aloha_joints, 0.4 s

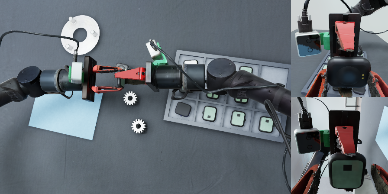R joints 13 144 -90 91 -34 -29, 447 -20 187, 3 100 -1, 0 -1 -100, 53. L joints -13 149 -95 -90 37 119, 450 -2 182, -3 -100 0, -100 3 1, 43. Camera 298 -215 852, 15 21 -97, 0 -98 -21
[-0.230, 2.597, -1.653, -1.564, 0.646, 2.073, 0.46, 0.231, 2.520, -1.571, 1.580, -0.588, -0.512, 0.57]

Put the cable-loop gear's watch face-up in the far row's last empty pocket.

[-0.229, 2.597, -1.653, -1.566, 0.646, 2.072, 0.35, 0.230, 2.521, -1.571, 1.577, -0.584, -0.507, 0.26]
